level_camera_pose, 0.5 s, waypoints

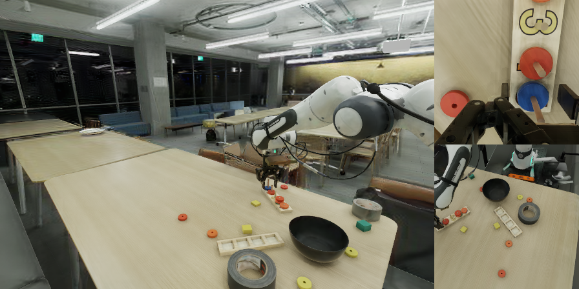R 251 474 943, 1 100 -2, -98 0 -19, 56. Camera 508, 0 26 96, 100 1 0
R563618486501600498402500481056

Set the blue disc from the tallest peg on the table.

R562620487500600500401500484056
